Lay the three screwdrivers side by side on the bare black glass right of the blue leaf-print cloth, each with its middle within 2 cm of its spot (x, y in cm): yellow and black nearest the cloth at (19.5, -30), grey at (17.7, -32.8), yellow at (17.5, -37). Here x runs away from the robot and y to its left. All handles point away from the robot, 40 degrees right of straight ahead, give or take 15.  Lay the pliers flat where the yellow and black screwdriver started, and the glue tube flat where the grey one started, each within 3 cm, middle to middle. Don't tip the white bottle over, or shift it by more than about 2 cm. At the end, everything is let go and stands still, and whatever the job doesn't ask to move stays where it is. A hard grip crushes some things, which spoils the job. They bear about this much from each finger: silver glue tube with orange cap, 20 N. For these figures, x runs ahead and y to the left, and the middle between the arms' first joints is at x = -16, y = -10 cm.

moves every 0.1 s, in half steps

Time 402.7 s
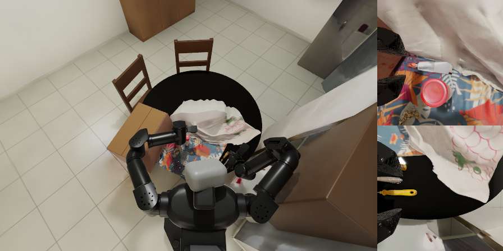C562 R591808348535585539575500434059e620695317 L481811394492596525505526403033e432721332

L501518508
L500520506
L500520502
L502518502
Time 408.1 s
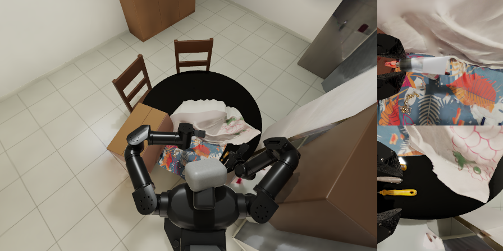C562 R591808348535585539575500434059e620695317 L495792380496597526486525404020e433708334

L523504456500510498500
L528506444500512500500
L537508429500516500500e512508503
L528506452500512498500e510500503
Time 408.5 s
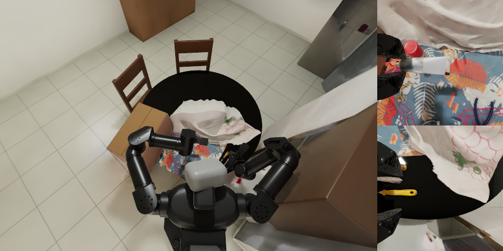C562 R591808348535585539575500434059e620695317 L499793369498597526478525406020e435709334

L527508456500512498500
L528512450502514500500
L535514437500518500500
L523506464502512500500
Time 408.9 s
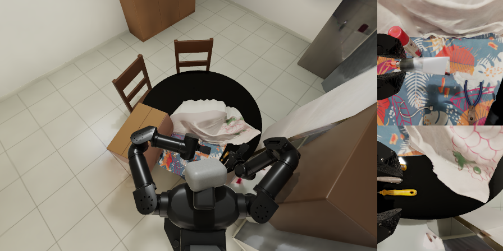C562 R591808348535585539575500434059e620695317 L505796358501597526470525408020e438708335

L514530479500512500500
L511554485500516500500
L505558482500516500500
L499564486500514500500e506496502
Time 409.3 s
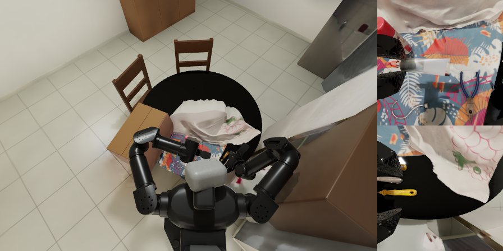C562 R591808348535585539575500434059e620695317 L508805355504596526461526412018e439709336

L500572494500514500500e508494503
L492562503500512504506
L494562502500512502500
L496560502500512500500
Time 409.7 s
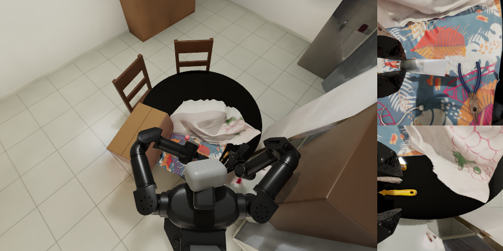C562 R591808348535585539575500434059e620695317 L508817355507596526452526416016e441709336

L492558499498510502500
L496542496498506502500
L498534498500504500500
L500530498
